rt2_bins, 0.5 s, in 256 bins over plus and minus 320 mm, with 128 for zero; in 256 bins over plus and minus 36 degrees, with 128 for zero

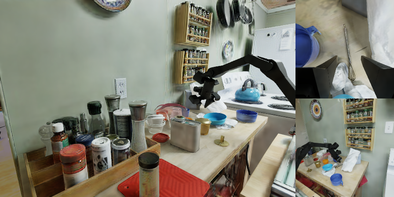R 513 -104 63, 35 -24 -91, -44 -89 7, 49. Camera 41 759 316, 74 -64 -21, -65 -76 -1

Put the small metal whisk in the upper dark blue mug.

0 130 126 124 121 127 133 158
